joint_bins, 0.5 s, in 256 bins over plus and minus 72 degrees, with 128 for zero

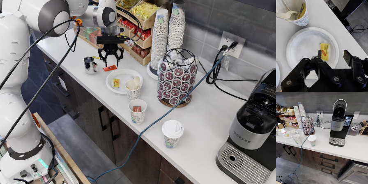R joints -2 23 26 -107 -19 112 -20, 539 172 151, -17 -22 -96, -79 61 0, 58. Camera 13 -649 863, 48 55 -69, 75 -66 0

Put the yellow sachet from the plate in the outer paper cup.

133 137 125 134 126 129 130 168
